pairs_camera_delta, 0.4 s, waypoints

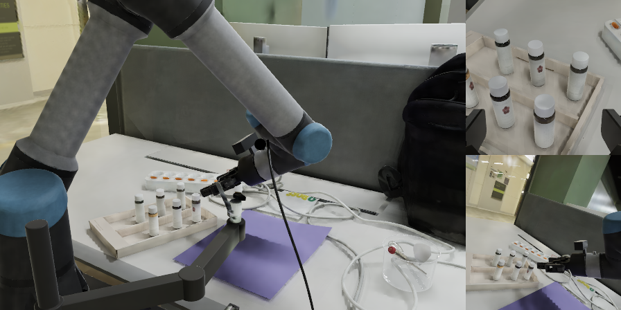R -53 80 1141, -79 35 50, 41 -29 86, 85. Camera 566, 0 -94 -33

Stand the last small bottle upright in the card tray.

position x=+1 y=-2 z=+0 rotation rx=+0.1 ry=+0.2 rz=-0.1 grip=+1
